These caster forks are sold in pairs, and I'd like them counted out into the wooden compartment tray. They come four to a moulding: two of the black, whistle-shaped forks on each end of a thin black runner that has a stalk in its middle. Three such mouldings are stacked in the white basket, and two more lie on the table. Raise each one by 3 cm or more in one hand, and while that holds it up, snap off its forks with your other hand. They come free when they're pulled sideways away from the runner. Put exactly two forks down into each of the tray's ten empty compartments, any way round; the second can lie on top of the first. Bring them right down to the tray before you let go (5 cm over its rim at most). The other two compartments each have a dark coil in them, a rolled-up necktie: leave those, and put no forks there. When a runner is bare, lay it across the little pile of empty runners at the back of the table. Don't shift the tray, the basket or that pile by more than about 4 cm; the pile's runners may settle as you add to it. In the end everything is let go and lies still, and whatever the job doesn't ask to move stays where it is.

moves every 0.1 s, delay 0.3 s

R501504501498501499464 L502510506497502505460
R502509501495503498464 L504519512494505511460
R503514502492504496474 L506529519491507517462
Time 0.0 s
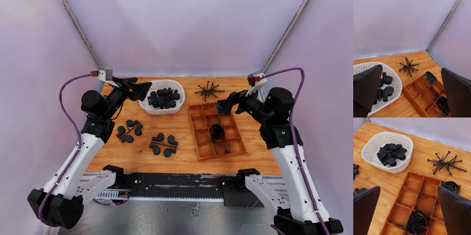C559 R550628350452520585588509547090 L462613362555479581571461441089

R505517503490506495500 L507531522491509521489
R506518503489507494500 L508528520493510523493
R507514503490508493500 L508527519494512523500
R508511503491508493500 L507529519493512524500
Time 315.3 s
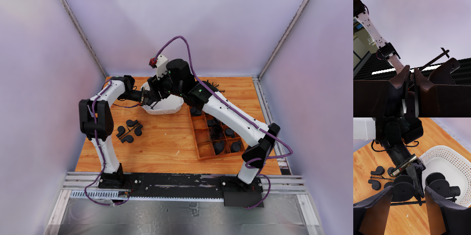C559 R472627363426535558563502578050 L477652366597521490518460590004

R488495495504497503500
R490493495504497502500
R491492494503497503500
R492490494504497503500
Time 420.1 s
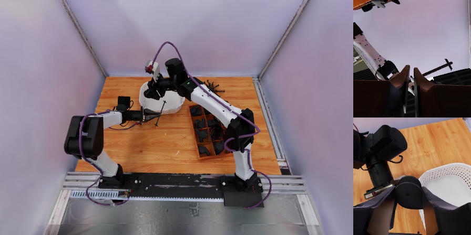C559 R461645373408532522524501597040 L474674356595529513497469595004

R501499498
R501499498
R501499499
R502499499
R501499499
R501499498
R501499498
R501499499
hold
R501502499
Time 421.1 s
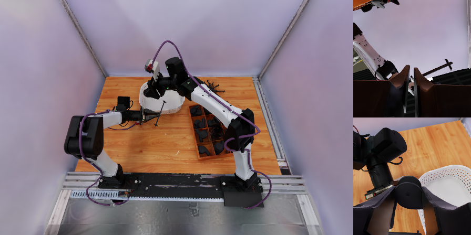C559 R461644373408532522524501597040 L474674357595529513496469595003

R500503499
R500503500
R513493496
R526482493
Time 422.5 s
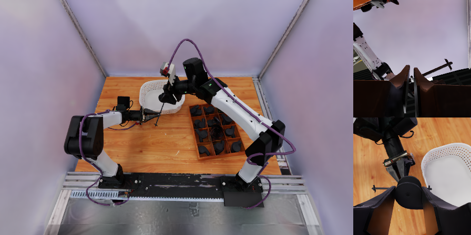C559 R482639359411541522525500597040 L474674357595529514496469595003

R526532484495502489490
R526532485495503489490
R526535484495503488490
R531542479493503486490
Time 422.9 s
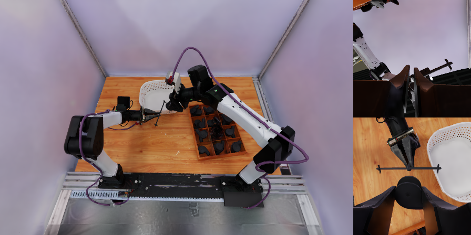C559 R489645353415549522526501597040 L474674357595529514496469595003

R525535483494502488490
R525534483494502488490
R525536481494502488490
R530543476493502486490
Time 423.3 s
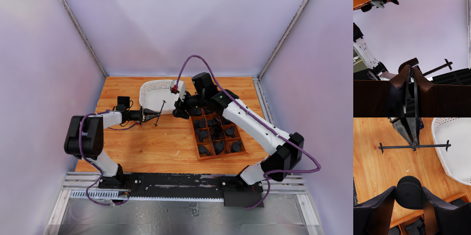C559 R497652347420556522527501596040 L474674357595529514496469595003

R524536481494502488490
R524534481494502488490
R524535480494502488490
R529543474493502486490
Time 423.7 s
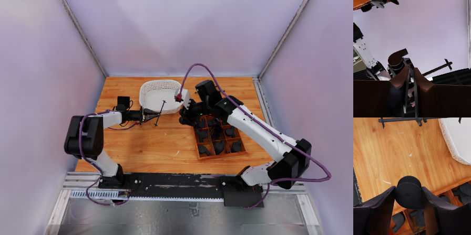C559 R504658341426564522529502596040 L474674357595529514496469595003

R524536479493502488490
R523536479494501488490
R523536478494501488490
R527544473493501486490
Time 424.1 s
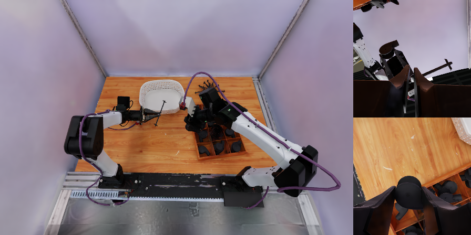C559 R512665335432570522532501595040 L474674357595529514496469595003

R522536478493501488490
R522536479493501488490
R522538479493501488490
R525543475493501487490
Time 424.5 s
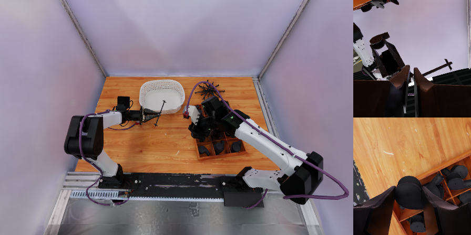C559 R518673329439576521533501594040 L474674357595529514496469595003

R521537479494501489490
R516533485495500491490
R512531490495500493490
R509532491496500493490
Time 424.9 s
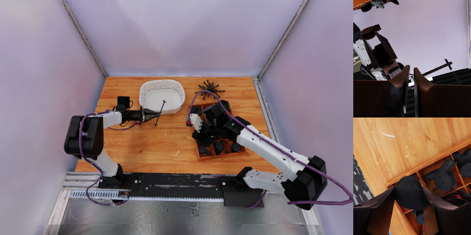C559 R524681323445582519535502594040 L474674357595529514496469595003

R507529493497500494490
R504524496498500496490
R503520497498500497490
R503519498498500497490
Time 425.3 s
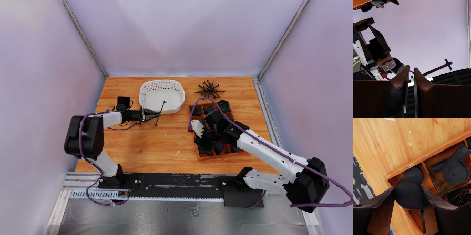C559 R528688319450585516535503594040 L474674357595529514496469595003

R503518497498500497490
R503519497498500496490
R504519496497500496490
R503516497497500497490
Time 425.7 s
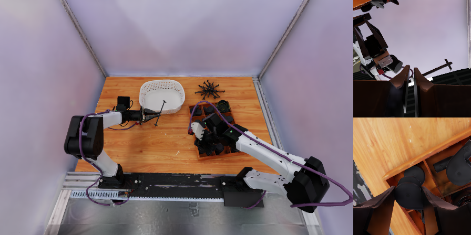C559 R529691318451585516535502594040 L474674357595529514496469595003

R502514497497500497490
R502512497497500497490
R502511497497500497490
R503512497497500497490
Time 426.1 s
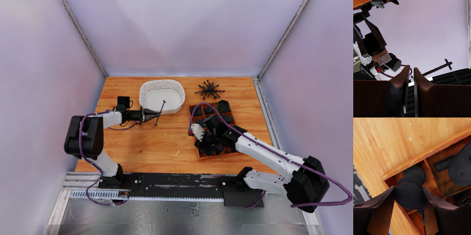C559 R529693318451586517535502594040 L474674357595529514496469595003

R503512496497500497490
R502511497497500497490
R502508498497500497490
R500506499
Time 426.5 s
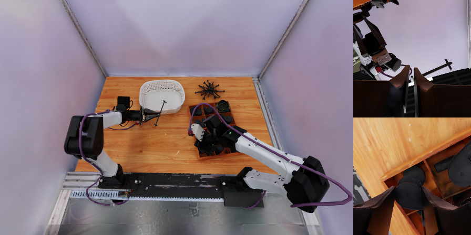C559 R529694318451586517535502594040 L474674357595529514496469595003

R500502499
hold
hold
hold
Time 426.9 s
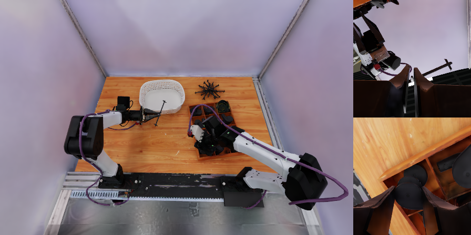C559 R530696317454587515535503594040 L474674357595529514496469595003

R499505500
R498512501
R499512501500501500514
R500510500500501500510
R499504501500501501510
R499501501
